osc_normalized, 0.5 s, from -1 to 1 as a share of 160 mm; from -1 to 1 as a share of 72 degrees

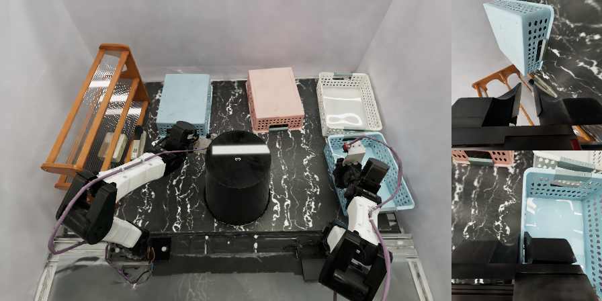R 245 -369 64, 83 7 -56, 11 -99 3, 6. L 371 201 133, 81 2 -59, -59 0 -81, 25. Camera -180 4 940, 51 2 -86, -1 -100 -2

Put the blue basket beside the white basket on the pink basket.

[-0.015, 0.013, 0.392, 0.005, 0.003, -0.015, 1.00, 0.000, 0.000, 0.000, 0.000, 0.000, 0.000, 0.41]
